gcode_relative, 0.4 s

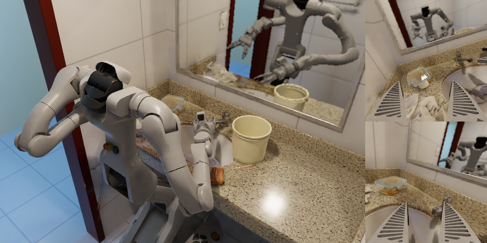R 519 -35 149, 80 54 -26, 59 -78 20, 81. L 366 252 215, 94 -2 -35, -12 -96 -26, 119. Camera -623 -839 1087, 63 53 -56, 64 -77 0

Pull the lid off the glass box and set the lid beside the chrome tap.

T1 G91 G1 X11.0 Y-1.8 Z-4.8 A-1.4 B-1.2 C-0.5 S82.3
